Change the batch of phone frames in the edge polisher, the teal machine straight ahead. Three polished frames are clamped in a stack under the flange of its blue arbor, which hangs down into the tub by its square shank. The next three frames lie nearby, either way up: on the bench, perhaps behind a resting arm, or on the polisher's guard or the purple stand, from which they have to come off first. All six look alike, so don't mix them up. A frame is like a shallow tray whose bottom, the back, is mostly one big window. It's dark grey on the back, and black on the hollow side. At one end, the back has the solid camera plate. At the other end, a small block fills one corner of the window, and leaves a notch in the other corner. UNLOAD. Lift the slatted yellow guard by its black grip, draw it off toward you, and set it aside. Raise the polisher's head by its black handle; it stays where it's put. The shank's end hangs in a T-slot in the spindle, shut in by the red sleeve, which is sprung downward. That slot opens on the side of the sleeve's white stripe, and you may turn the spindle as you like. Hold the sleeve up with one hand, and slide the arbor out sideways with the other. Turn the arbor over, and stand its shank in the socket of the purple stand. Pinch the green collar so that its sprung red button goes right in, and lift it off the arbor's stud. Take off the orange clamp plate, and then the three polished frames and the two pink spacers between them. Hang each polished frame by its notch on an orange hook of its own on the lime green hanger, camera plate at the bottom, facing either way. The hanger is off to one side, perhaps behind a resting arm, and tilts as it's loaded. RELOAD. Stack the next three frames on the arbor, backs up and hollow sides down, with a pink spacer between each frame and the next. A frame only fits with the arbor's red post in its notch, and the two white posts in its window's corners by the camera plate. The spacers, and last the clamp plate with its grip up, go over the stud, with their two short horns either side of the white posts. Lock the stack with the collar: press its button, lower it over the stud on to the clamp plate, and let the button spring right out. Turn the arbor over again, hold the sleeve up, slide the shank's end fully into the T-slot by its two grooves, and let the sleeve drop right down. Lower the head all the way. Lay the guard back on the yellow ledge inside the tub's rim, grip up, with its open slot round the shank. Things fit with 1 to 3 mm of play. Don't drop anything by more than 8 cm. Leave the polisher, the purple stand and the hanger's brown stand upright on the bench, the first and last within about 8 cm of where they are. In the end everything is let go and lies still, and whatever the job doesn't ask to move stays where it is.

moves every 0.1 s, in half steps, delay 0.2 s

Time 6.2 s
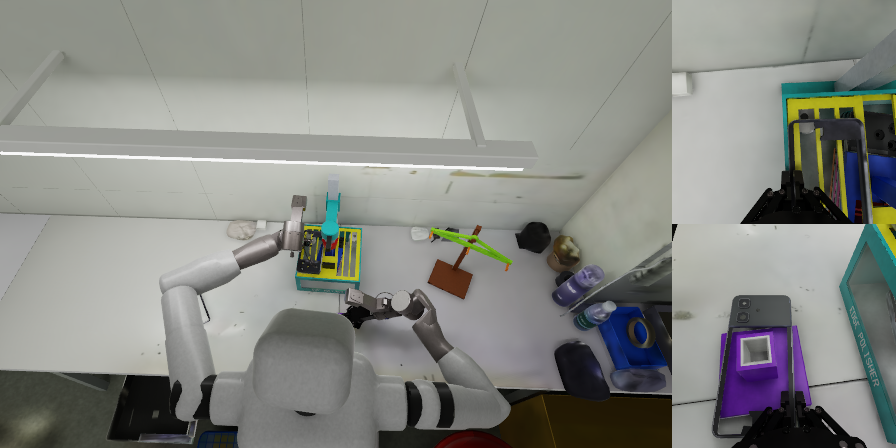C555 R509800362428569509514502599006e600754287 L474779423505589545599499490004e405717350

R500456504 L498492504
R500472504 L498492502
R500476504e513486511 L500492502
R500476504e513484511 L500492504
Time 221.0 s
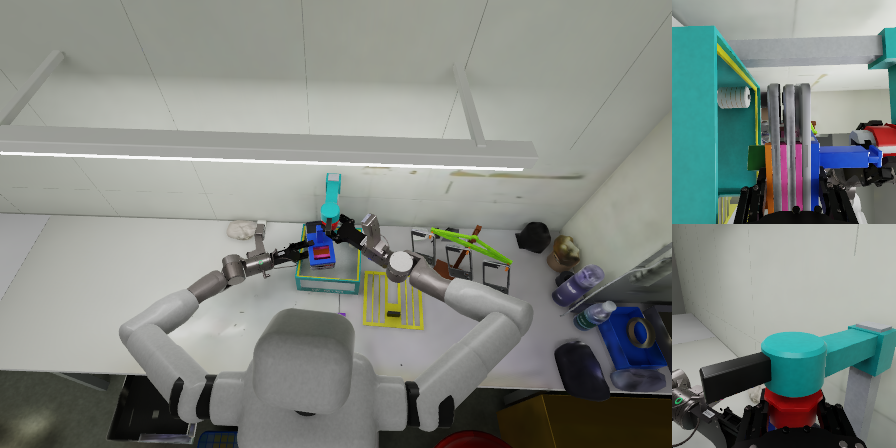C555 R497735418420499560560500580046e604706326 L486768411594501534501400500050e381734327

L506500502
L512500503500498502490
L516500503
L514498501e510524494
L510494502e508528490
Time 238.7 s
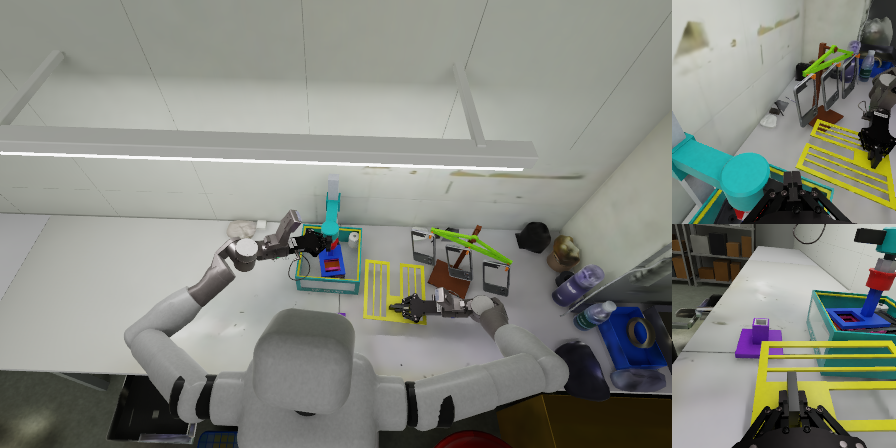C555 R549783364403523509507491599010e617714300 L502741402590527533534499406000e382737325

R460478498 L500484502
R444484499500498496491 L500482502
R428478495 L500482502
R452482498 L500488502
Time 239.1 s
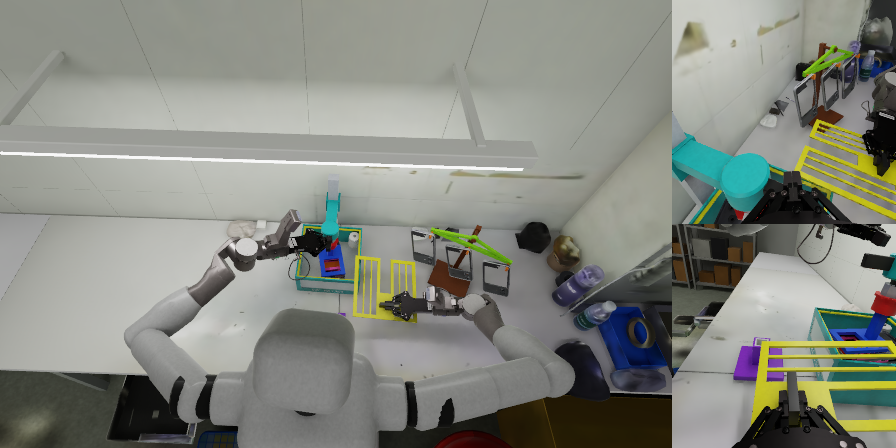C555 R539778363403523508506489599010e618712298 L502740402590527533535499406000e382737325

R452490498500498496491 L474480491
R440496501498498492491 L447470480
R424490497498496494491 L433470477502500502500
R448492498e496512506 L457482484
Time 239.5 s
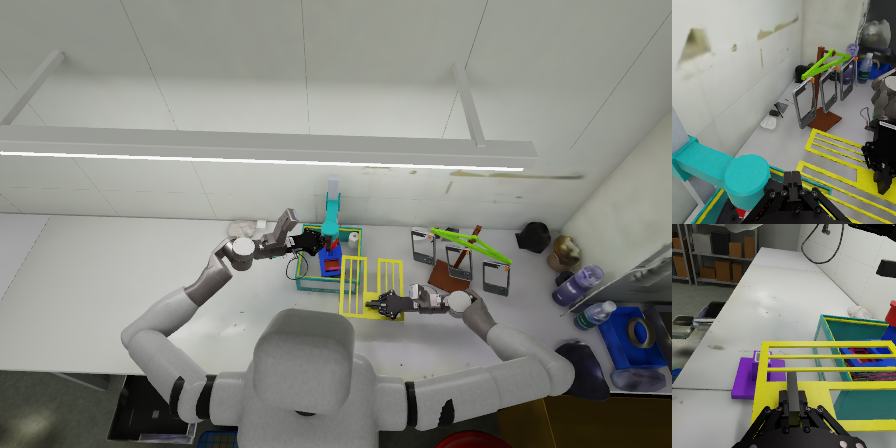C555 R530776363404526508505489599010e618711298 L499737400591527533534499406000e380735324

R450494498498498498491e496514508 L459506482500508506500
R438504497494502496491 L453528472498516508500
R424502493494500494491 L439538477498514510500
R448498494496498496491 L459528486498508508500
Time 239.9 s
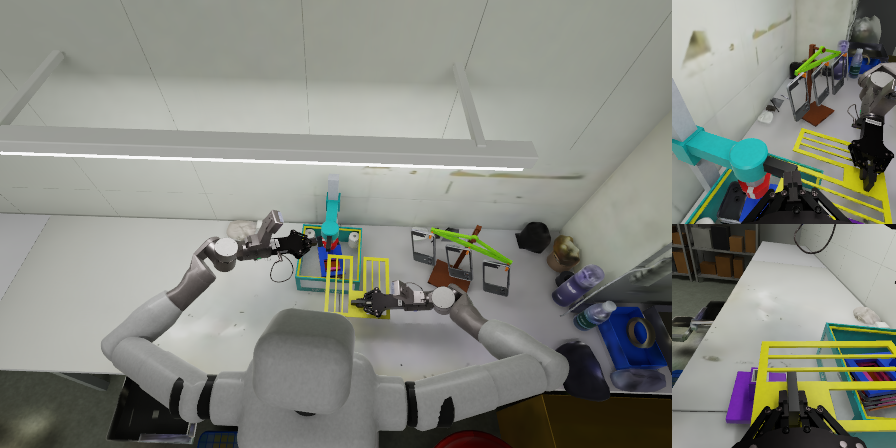C555 R516775364405529508505492600010e617713302 L488737395592530527528500404000e373730317

R450496498496498498491 L459528484498508508540
R438500505494502496491 L453534474498514508540
R424496499494502496491 L441542475497514512536
R448494498 L459530484498508508516
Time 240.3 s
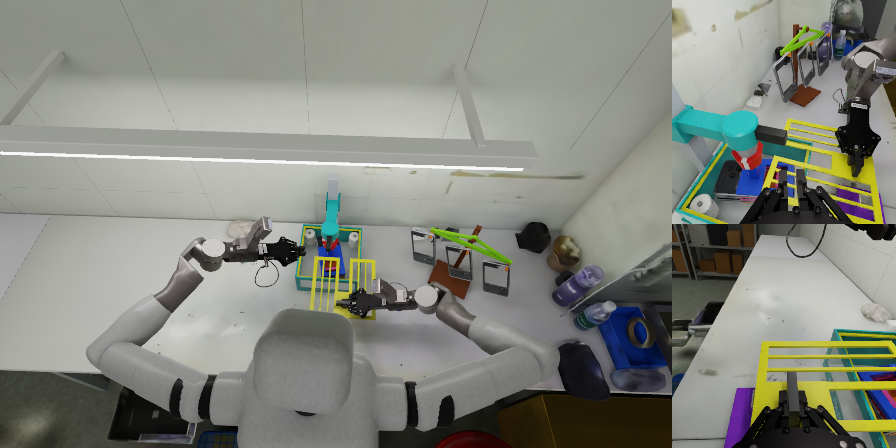C555 R506776364406532507506495600010e615714306 L480742391592535520521501402019e369727313

R469496515496500500491 L461528486498510508505e493498484
R478500539 L453536474498514510500e493498484
R474498549498502500491 L443538477498514510500
R484498535e485516521 L459526484498510506500
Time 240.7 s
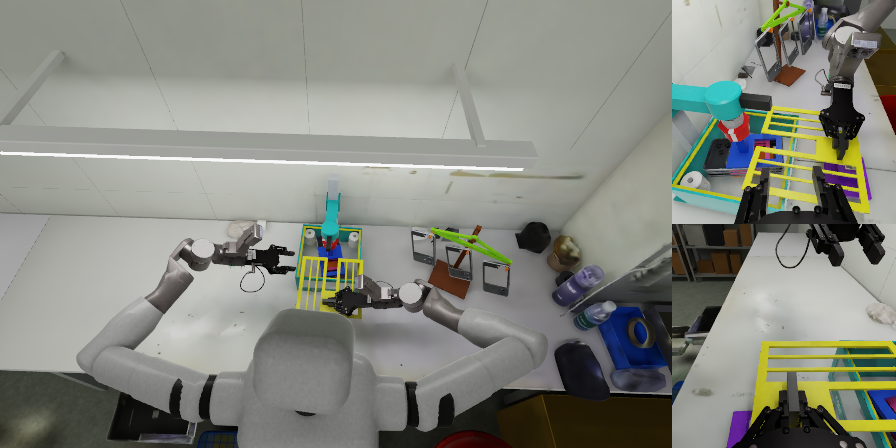C555 R496775367406534507507499600010e612716313 L470750385590542509510500401045e367724309

R496500538e487516515 L461528486498510506500
R504504548 L453536474496514510500
R505504558 L443542473497514512500
R502502538 L461526484498510508500
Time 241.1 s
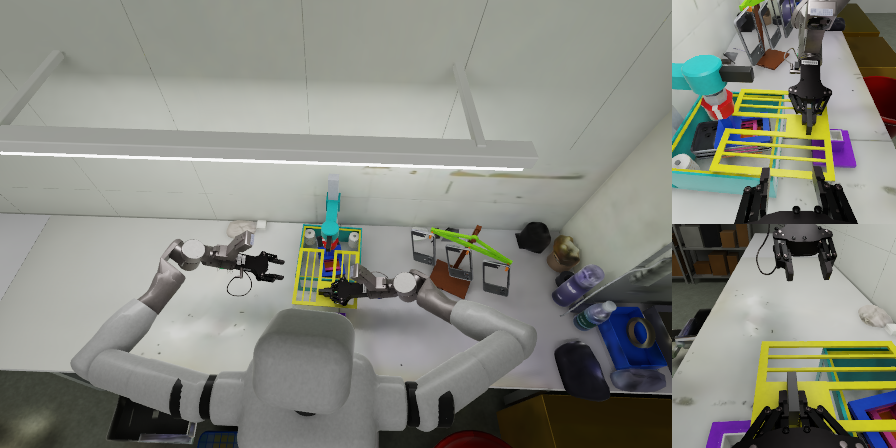C555 R494775375406534507507500600010e608718318 L462756381588547501502500400045e366723307

R502500546 L484510497
R505500556
R505500562
R504500536
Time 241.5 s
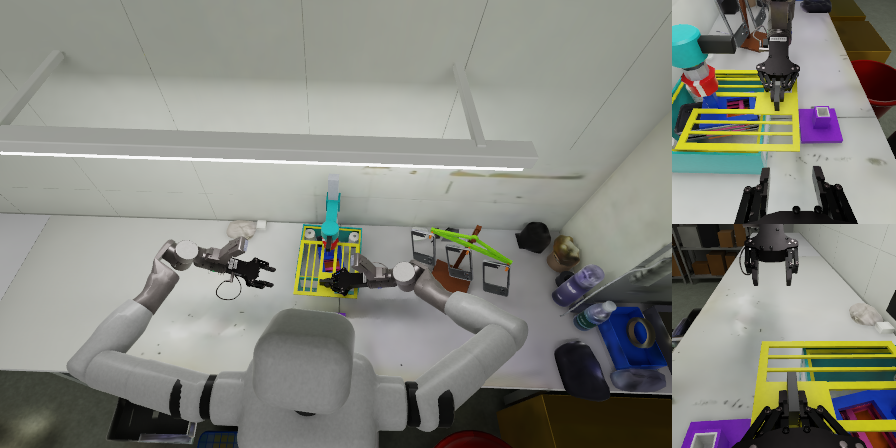C555 R495776384406534507507500600010e605720323 L456760378586551496497498400045e365722306

R503498528 Le496486500
R503498528 Le496486500
R501498532
R501500526
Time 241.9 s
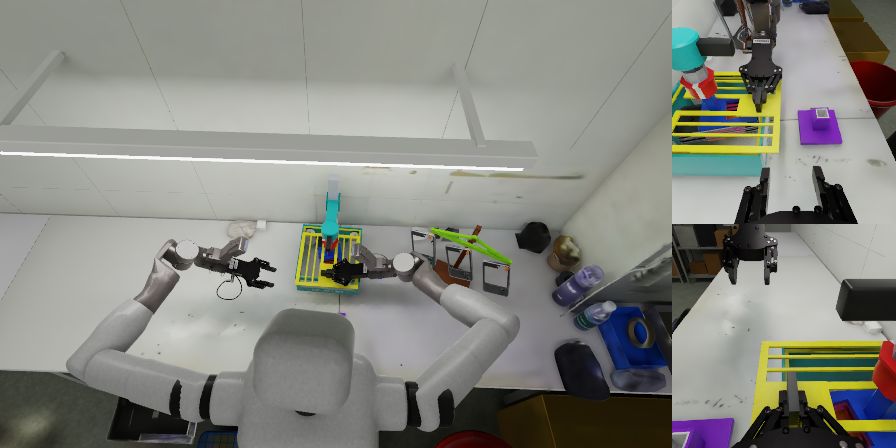C555 R495776391406534507508500600010e601721327 L456760378586550495496498400045e365721306

R501498520e492512504
R501498516e494512502
R503502514
R503504514
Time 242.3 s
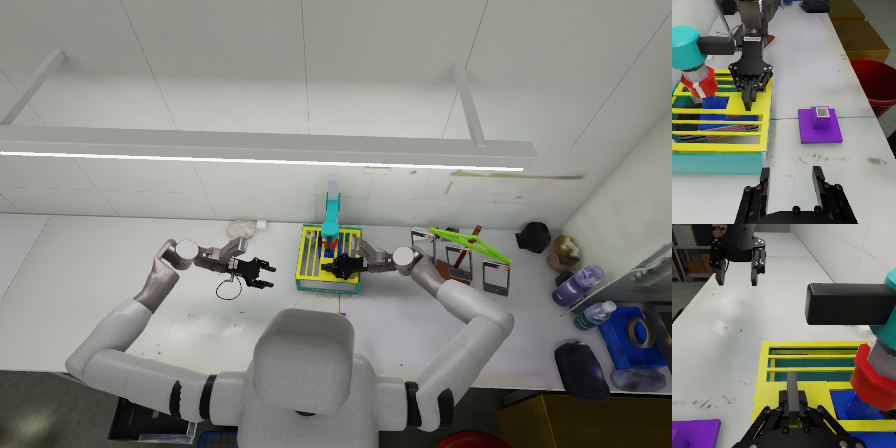C555 R495775397406534507508499600010e599722329 L456760378586551496496498400045e365720306

R503502516
R500502510
Le498488498
Le498490498
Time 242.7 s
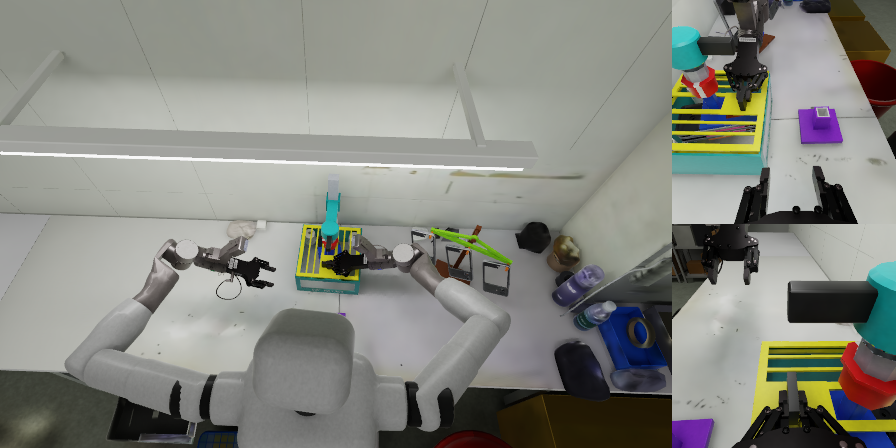C555 R496776399406534507508500600010e597723330 L456760378586551496496498400045e365720306

hold
hold
hold
hold
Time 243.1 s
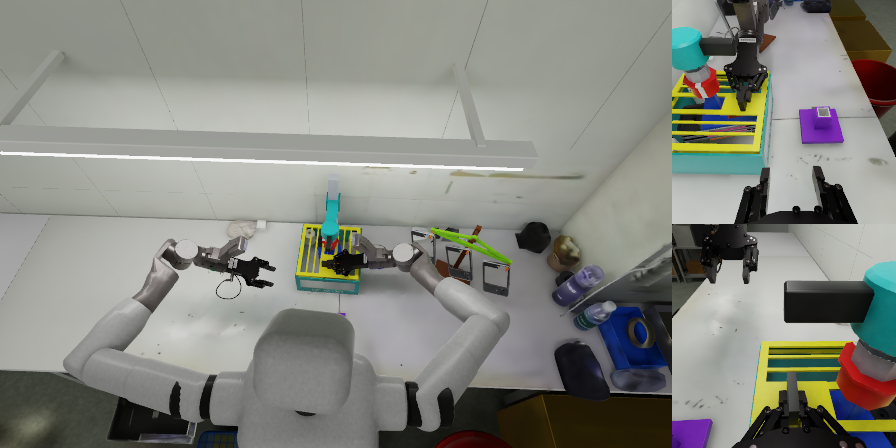C555 R496776399406534507508500600010e597723330 L456760379586551496496499400045e365719306

hold
hold
hold
hold
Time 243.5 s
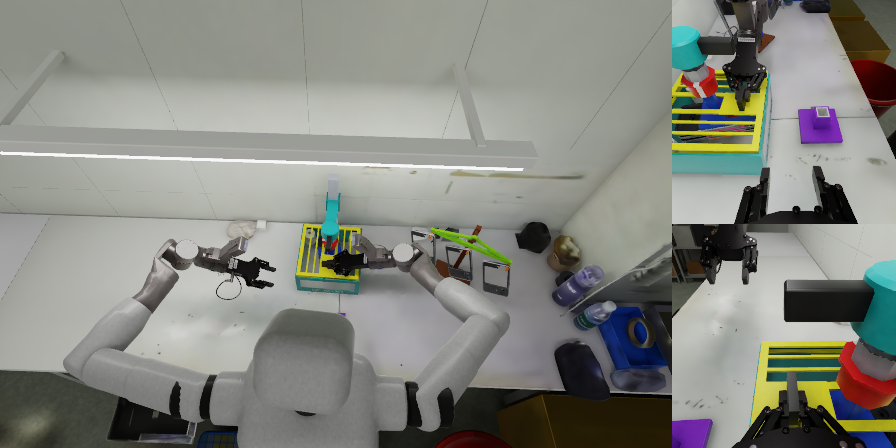C555 R496776399406534507508500600010e597723330 L456760378586551496496498400045e365719306

R500496500494500500491
R502492500488500503491
R502500502492500500491
R502508504
R500512500
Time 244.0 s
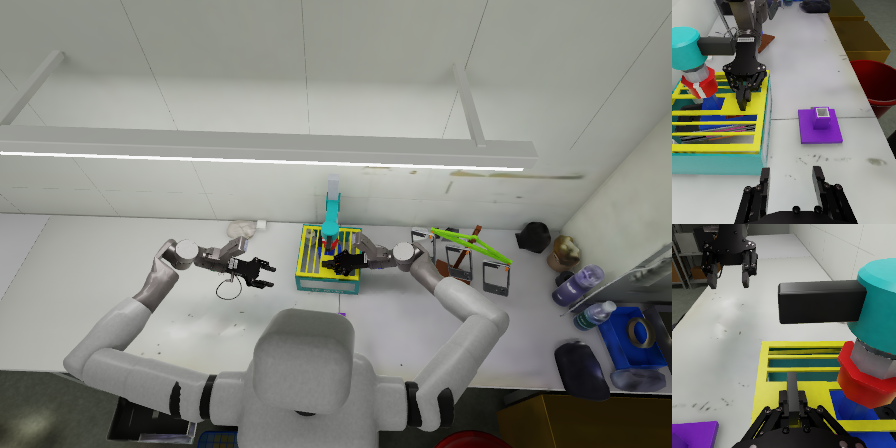C555 R496776399406533506508505600010e597723331 L456760378586551496496498400045e365719306

R500516498
R500512500
R500508504
R500504506
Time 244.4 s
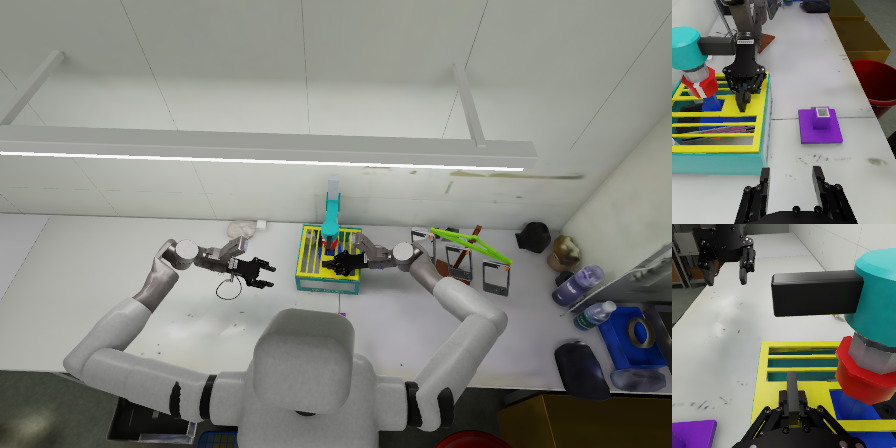C555 R496777399406533506508505600010e596724331 L456760378586551496496498400045e365719306

R502504506
R502508502504500500491
R500512500506500500491
R500514498506500500491
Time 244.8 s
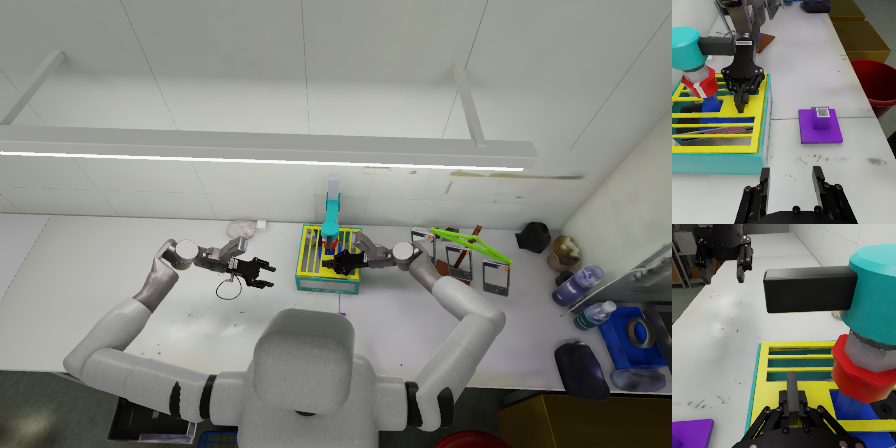C555 R496778400406533506507504600010e595724332 L456760378586551496496498400045e365719306

R500516496506500500491
R500512498
R500506498
R502506498
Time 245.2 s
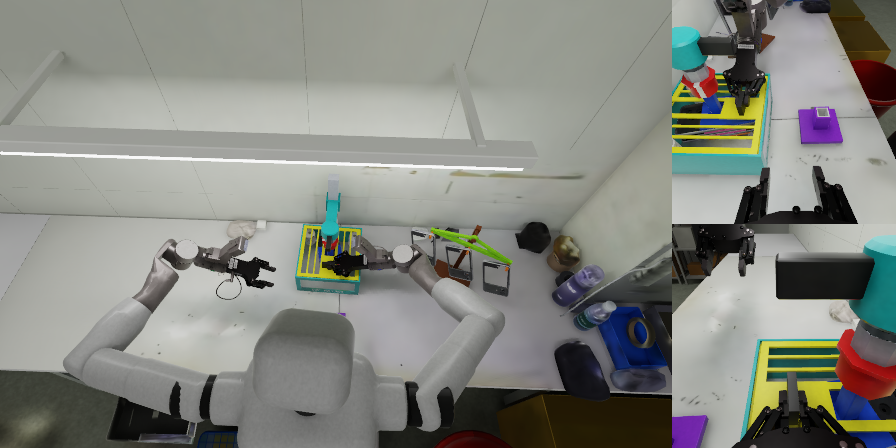C555 R496780400406533507507500600010e595725331 L456760378586551496496498400045e365719306

R502506498
R500506498
R502506498
R502506498
R500506498
R500506498
R500504498
R500504498
R502504498
R502504498
R502504498500500498514
R504504498500500498506
R504500498500500500520
R506496502500502500515
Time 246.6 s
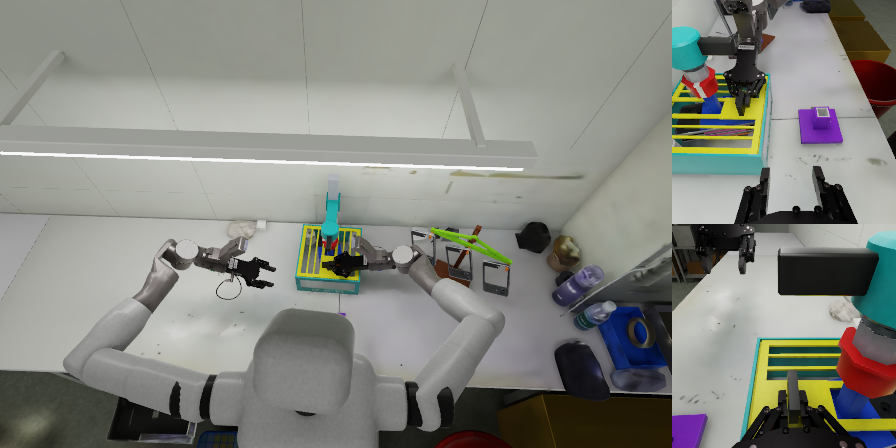C555 R496780400406533507507500600014e595725331 L456760378586551496496498400045e365719306

R526480501500502500511
R542462500
R550448502
R546442502
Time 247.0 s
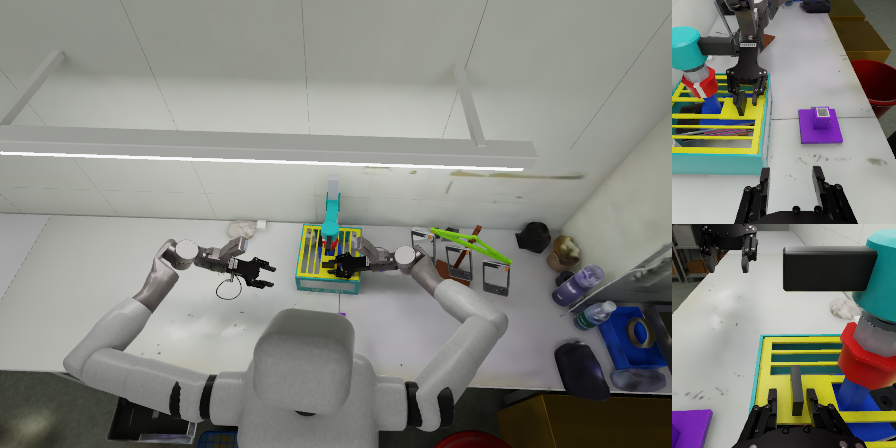C555 R499779399406534507508501600032e597724330 L456760378586551496496498400045e365719306

R528460505
R508478506
R496488502
R498488502
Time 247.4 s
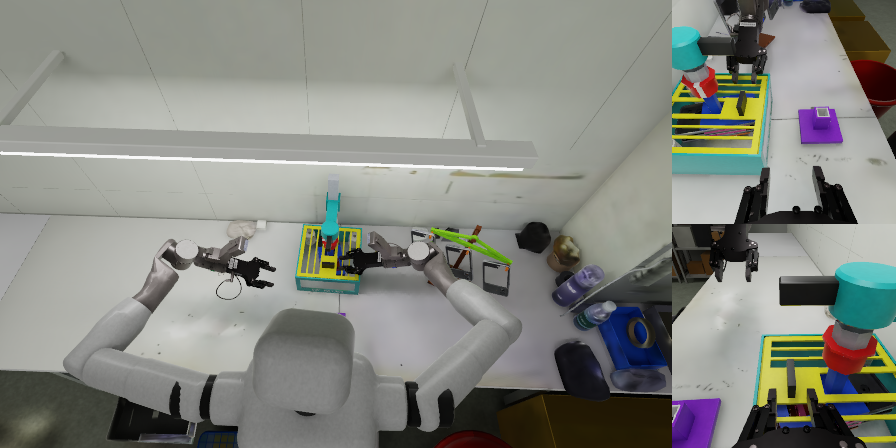C555 R507773399406534508508500600032e602720326 L456760378586551496496498400045e365719306

R498488502
R498488504
R498492504
R498496502
hold
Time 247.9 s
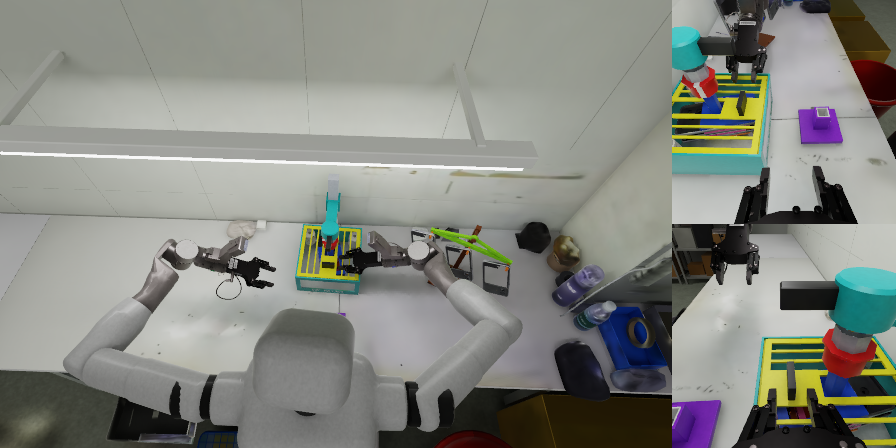C555 R507772399406533508508500600032e602720326 L456760378586551496496498400045e365719306

hold
hold
hold
hold
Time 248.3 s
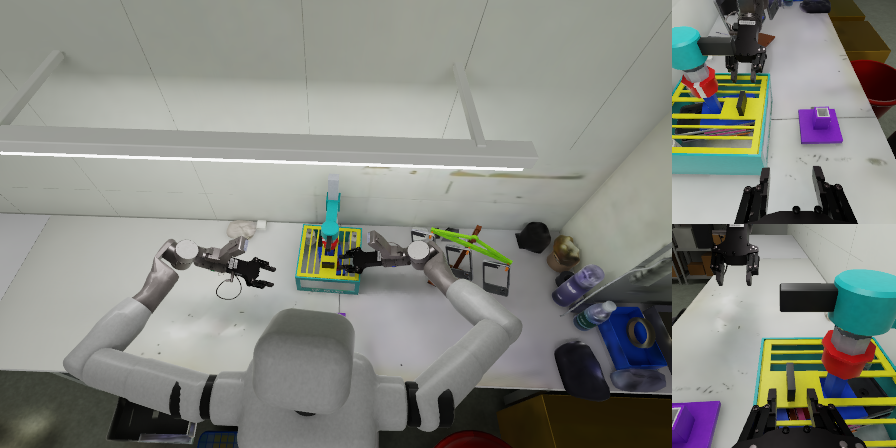C555 R507771399406533508508500600032e602720326 L456760378586551496496498400045e365719306

hold
hold
hold
hold
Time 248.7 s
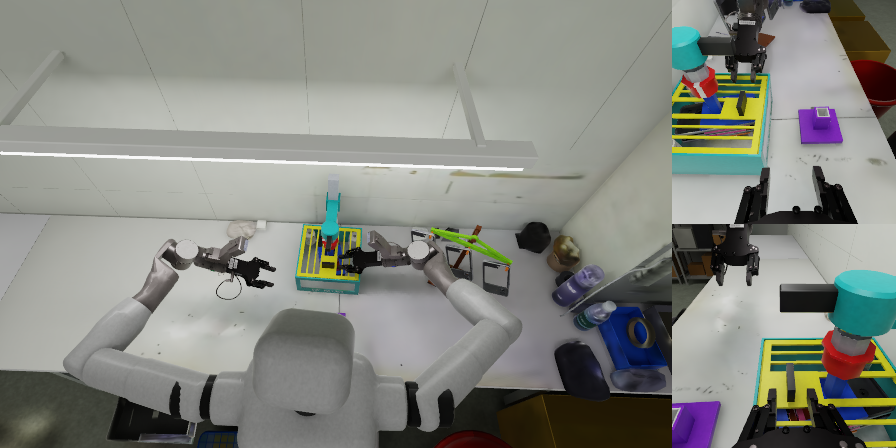C555 R506771399406533508508500600032e602720326 L456760378586551496496498400045e365719306

hold
hold
hold
